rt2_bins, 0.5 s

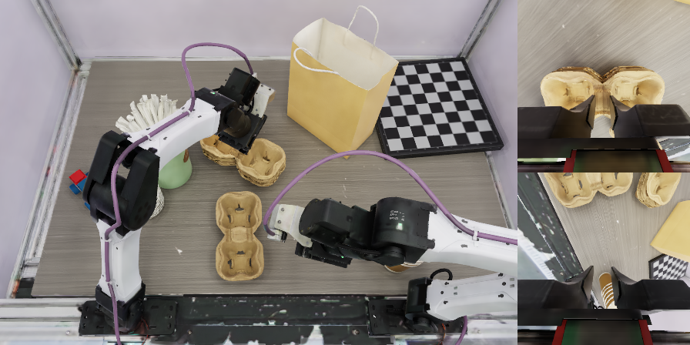R 108 -102 184, 38 34 -86, 92 -24 31, 35. L 387 65 84, 38 -25 -89, -53 -85 0, 26. Camera -176 23 951, 49 0 -87, 0 -100 -1

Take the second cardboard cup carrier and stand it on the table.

0 122 135 124 114 130 153 151 115 112 163 124 122 103 215
